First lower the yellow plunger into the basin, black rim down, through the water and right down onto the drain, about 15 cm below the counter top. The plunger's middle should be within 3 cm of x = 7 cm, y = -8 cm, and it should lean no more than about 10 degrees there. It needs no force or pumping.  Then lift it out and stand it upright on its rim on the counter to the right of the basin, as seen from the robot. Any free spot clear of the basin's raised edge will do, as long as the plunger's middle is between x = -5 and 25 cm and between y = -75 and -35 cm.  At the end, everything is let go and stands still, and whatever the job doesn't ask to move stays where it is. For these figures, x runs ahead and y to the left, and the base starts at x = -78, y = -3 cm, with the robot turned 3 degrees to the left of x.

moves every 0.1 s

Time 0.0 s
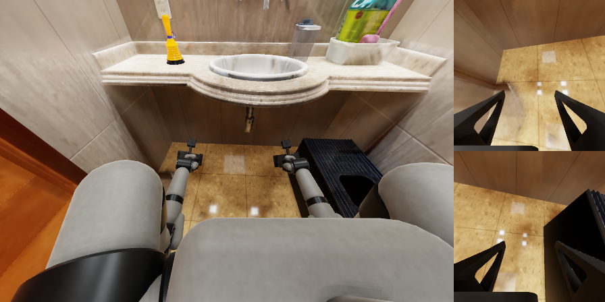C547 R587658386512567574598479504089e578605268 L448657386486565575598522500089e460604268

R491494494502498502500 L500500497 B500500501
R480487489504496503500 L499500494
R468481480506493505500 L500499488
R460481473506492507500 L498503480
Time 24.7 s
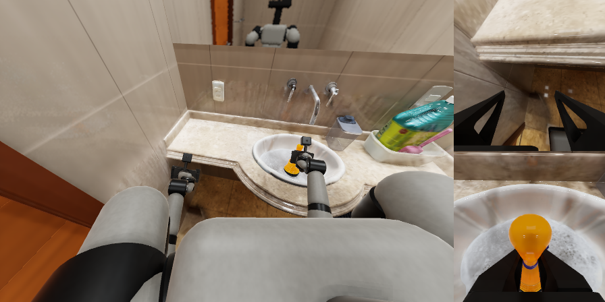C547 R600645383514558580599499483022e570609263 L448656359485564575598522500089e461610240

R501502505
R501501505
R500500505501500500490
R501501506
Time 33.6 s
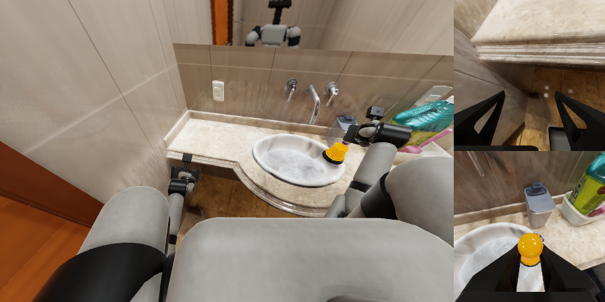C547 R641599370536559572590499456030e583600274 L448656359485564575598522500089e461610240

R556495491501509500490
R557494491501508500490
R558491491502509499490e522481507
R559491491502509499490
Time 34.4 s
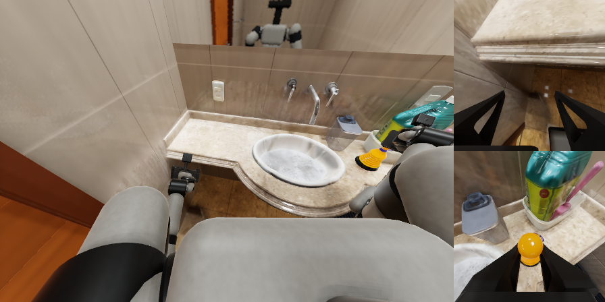C547 R683604363552558562577499436030e596588279 L448656359485564575598522500089e461610240

R511522498
R505521498
R502511500
R500508500
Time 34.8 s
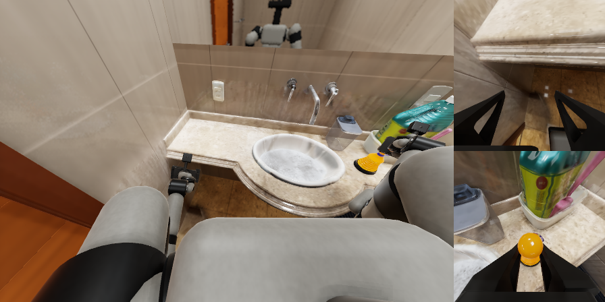C547 R685610362553558562576499436030e596589279 L448656359485564575598522500089e461610240

R500503500
hold
hold
hold
hold
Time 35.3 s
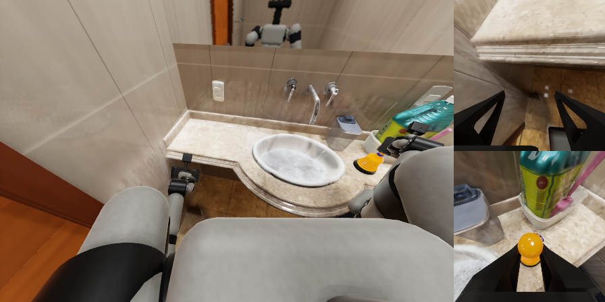C547 R685610363553557562576499435030e596589279 L448656359485564575598522500089e461610240

hold
hold
hold
R500500499500501501535
R499501499500501501535
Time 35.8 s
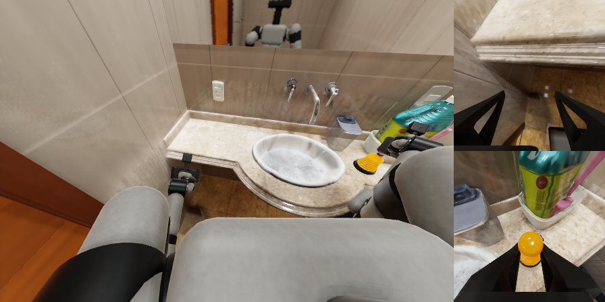C547 R685611363553558562576500435043e595589279 L448656359485564575598522500089e461610240

R500499499500500500532
R501495500500500499511
R502495500
R501497500
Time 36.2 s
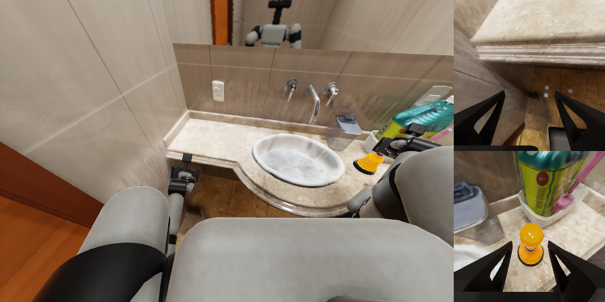C547 R685612362553558562576500435063e595589279 L448656359485564575598522500089e461610240

R500496500
R496492495
R491488490
R486482483
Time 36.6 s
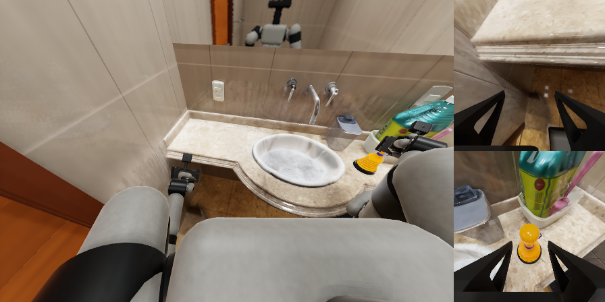C547 R683607359554557561576498434063e594591277 L448656359485564575598522500089e461610240

R480484480
R479484479
R479484480
R481486483
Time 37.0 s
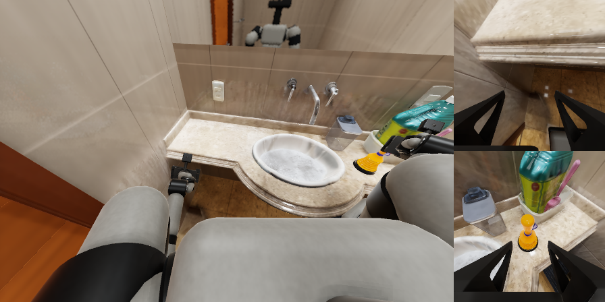C547 R677600351556557560575497434063e592596272 L448656359485564575598522500089e461610240

R484488487
R490495494
R495500499
R496502502
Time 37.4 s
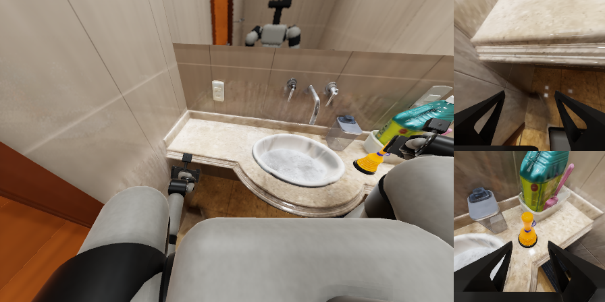C547 R674597348556557560575497433063e591598270 L448656359485564575598522500089e461610240

R496501502
R497501502
R497500502
R498500501
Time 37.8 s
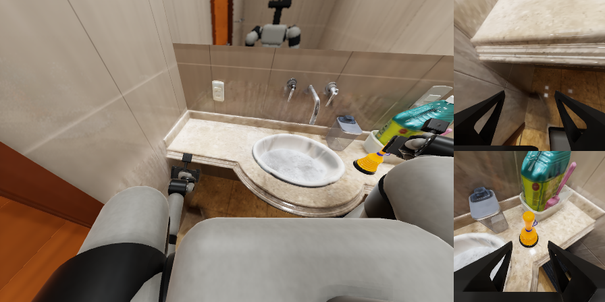C547 R674598348555558561575498434063e591598270 L448656359485564575598522500089e461610240

hold
hold
hold
R500498501
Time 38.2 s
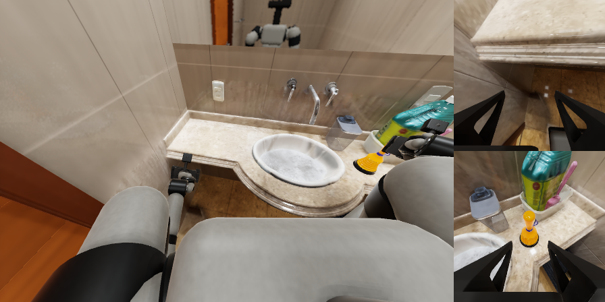C547 R674598348554558561575499434063e590598270 L448656359485564575598522500089e461610240

hold
hold
hold
hold
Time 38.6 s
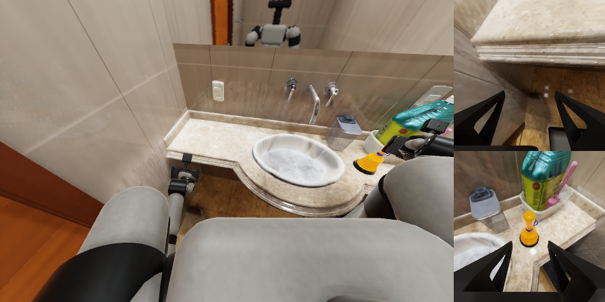C547 R674598348554558561575499434063e590598270 L448656359485564575598522500089e461610240

hold
hold
hold
hold
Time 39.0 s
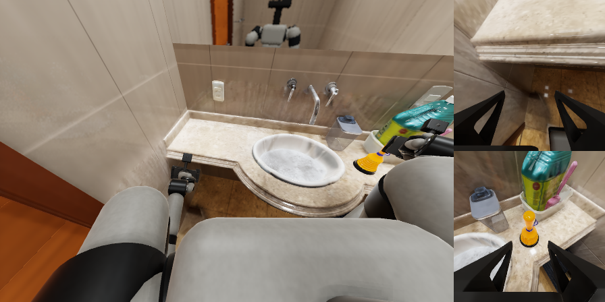C547 R674598348554558561575499434063e590598270 L448656359485564575598522500089e461610240

done
